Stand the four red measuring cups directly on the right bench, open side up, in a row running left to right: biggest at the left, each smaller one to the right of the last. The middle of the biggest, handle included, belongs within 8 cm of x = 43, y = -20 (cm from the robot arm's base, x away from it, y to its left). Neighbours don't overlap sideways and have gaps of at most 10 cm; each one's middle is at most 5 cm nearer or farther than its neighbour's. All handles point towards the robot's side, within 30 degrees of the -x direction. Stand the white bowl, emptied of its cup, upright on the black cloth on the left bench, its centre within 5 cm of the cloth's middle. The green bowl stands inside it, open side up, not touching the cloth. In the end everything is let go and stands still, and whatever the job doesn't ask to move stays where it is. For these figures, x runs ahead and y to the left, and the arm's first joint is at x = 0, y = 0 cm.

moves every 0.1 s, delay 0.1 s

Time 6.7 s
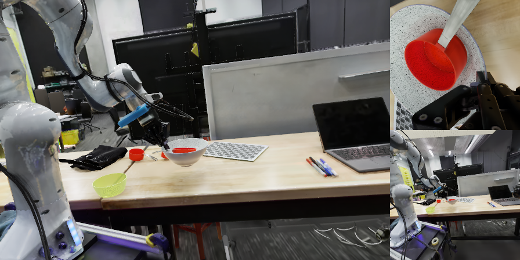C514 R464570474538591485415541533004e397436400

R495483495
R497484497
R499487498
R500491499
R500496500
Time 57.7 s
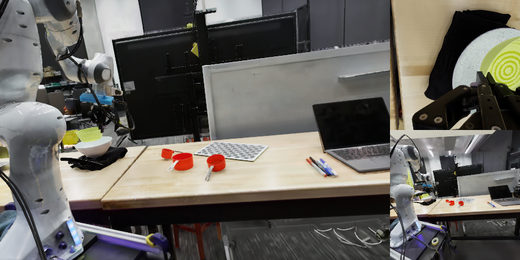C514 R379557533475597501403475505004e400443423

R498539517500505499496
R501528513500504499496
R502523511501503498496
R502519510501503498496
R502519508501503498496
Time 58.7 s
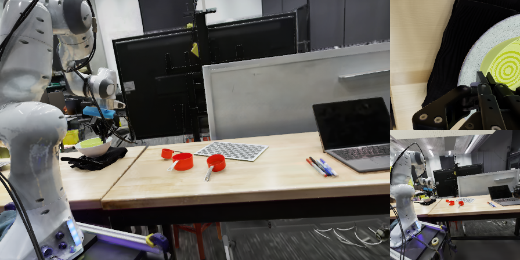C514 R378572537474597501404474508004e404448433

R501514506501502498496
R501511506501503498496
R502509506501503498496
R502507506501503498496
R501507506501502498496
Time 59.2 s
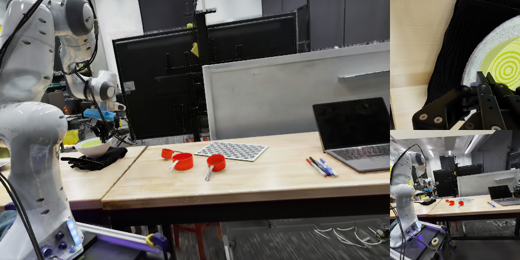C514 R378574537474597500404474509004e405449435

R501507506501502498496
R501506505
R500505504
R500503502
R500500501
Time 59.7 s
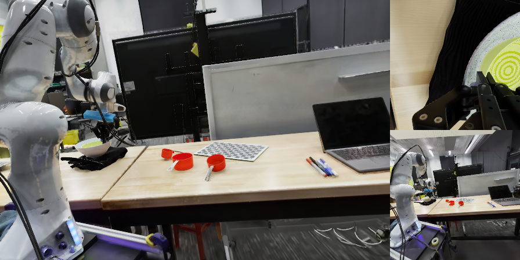C514 R378576538476597501403476510004e405450436

R501499501
hold
hold
hold
hold
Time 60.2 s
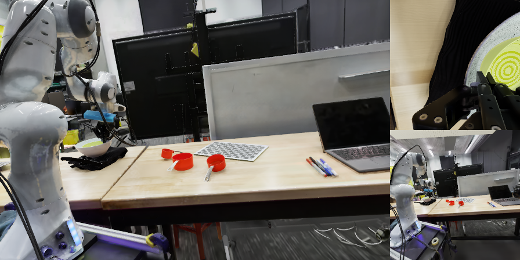C514 R378576539476597502404476510004e405450436

hold
R500500499500500500514
R500500499500500500509
R500500499500500500508
hold
hold
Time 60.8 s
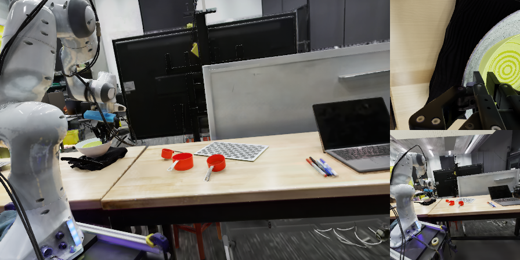C514 R378576539476597502404476510012e405450436

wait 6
R502489499
R505479498
R506465497
R506454495
R492459486499497500500
R477468478499494500500
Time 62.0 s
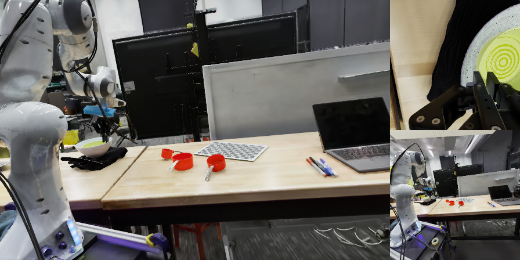C514 R380569540477597503403477510013e404448433

R464481470499489499540
R458491464498485498540
R458497461498483497540
R460498461499482497540
R463498462499481496540
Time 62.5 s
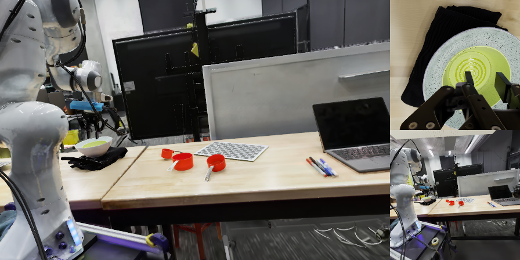C514 R366563533480598500402480497039e398444427

R465498463500480495540
R466498463500480494532
R467498464501480494523
R468499464501480494514
R468500465501479494505
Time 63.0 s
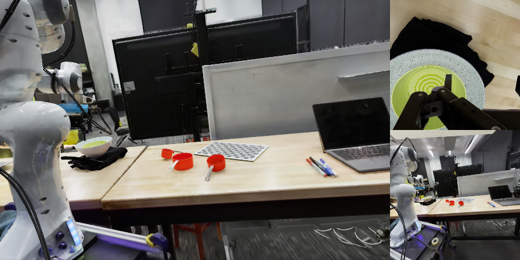C514 R350563522484599496404484476083e393443424

R469503466501479494500
R469505467502480494500
R469508468502480494500
R469510469503480495500
R468512471503480496500
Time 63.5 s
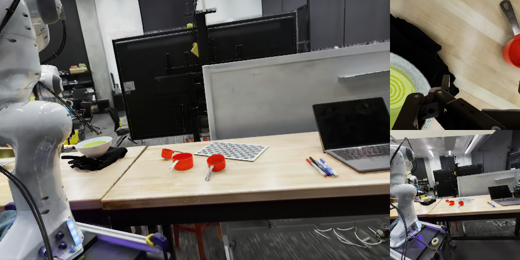C514 R335565511492600495412490454086e389442421

R468514472504480496500
R470515475504481496500
R472515478503483497500
R476514482502486498500
R484510489501491499500
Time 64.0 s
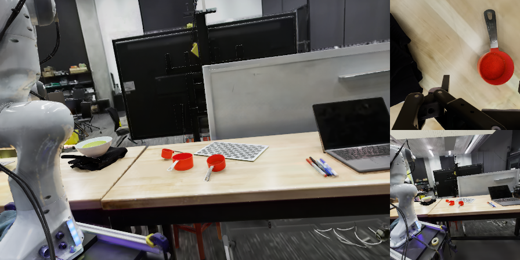C514 R323569502499600498424497435086e385442421

R487509492501494500500
R489508493501495500500
R488507493501496500500
R488507492501497500500
R489506492
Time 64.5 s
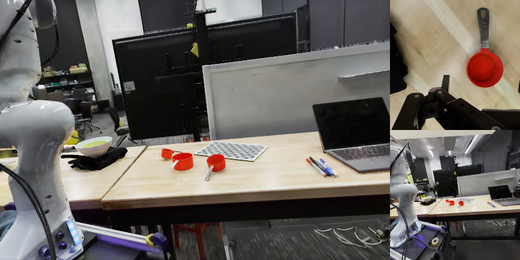C514 R319572499500600499429499429086e384443422

R490506492501498500500
R490506493500497500500
R490506493
R492505494
R494503497
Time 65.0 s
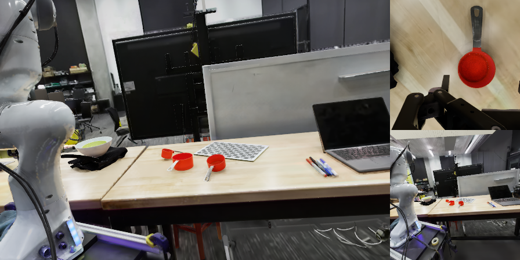C514 R316573497501600499431500427086e384443423

R496502498
R497501499
R497501499
R497501499
R498501499
hold
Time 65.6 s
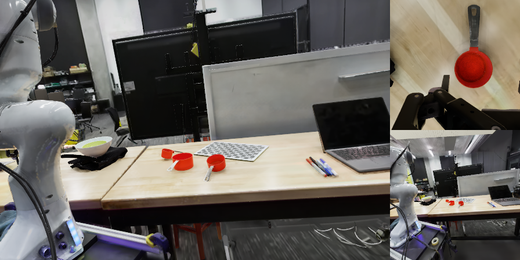C514 R314573496500600499432499427086e383443424

hold
hold
hold
hold
hold
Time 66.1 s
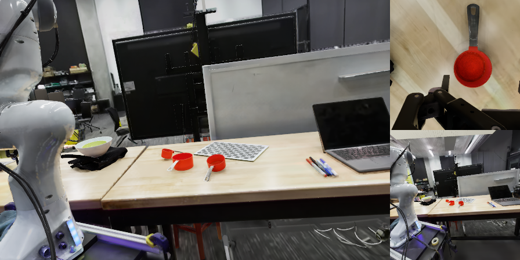C514 R314574496500600499432499427086e384443424

hold
hold
R500512503
R500524507
R500536507
R499544507
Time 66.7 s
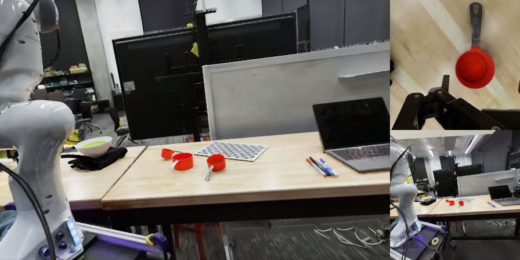C514 R315576497500600500432500427086e384445427

R498542504
R497537502
R496527503
R496519504
R497512505
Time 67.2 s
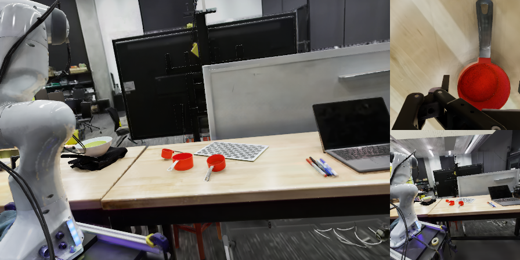C514 R315590497499600498432498427086e385450437

R497509506
R498505507501500499460
R498503507501500499460
R498502507501501499460
R499501507501501499460
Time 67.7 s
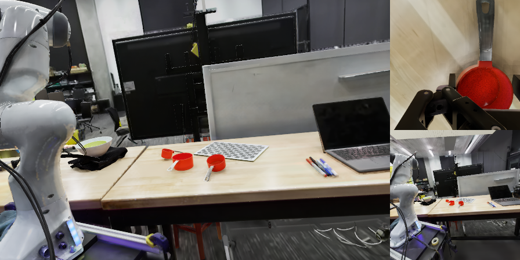C514 R315593497499600499432498426068e384452439

R499501506501501499460
R499501505501500499460
R499501503500500499460
R500501502500500499460
hold
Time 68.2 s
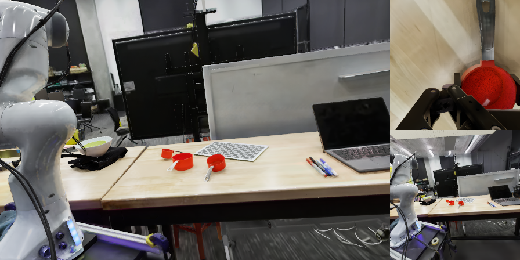C514 R314593498499600500432499427061e383452439

hold
R501501499
R502501499
R502490499
R502479499
R501465499
R501453497
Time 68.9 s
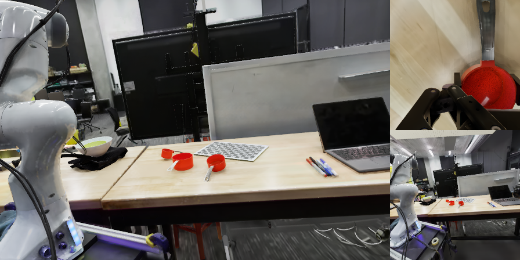C514 R314592499500600500432500427061e383452438

R502458496
R505469495
R506482493
R506490492
R506493492
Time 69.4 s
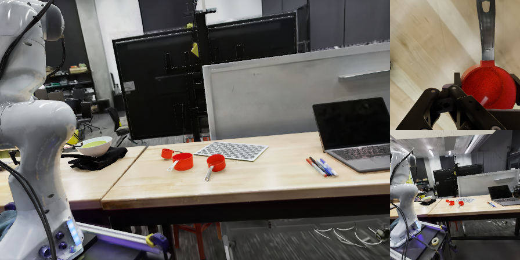C514 R313582500501600501431501428061e383448433

R506494493
R505495495
R503496496
R501498497
hold
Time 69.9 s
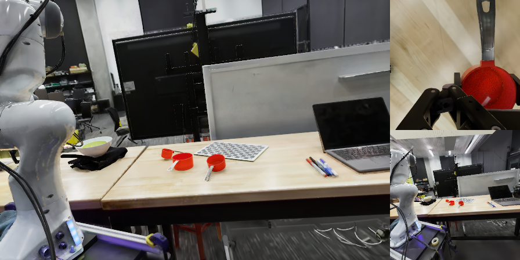C514 R314581498500600499432500427061e384447431

hold
R499501502
R498501502
R498501502
R498501502
R498501502
R498501502
R498501502
R498501502
R507495501
R516489500
R527480498500502501490
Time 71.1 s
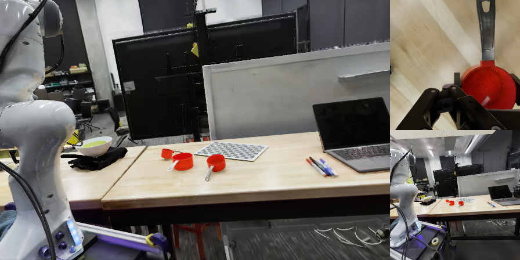C514 R315580498500600499432499427061e384446429

R537474494
R543470490501503498490
R547468487502504497490
R548468485502506496490
R549469485502506496490
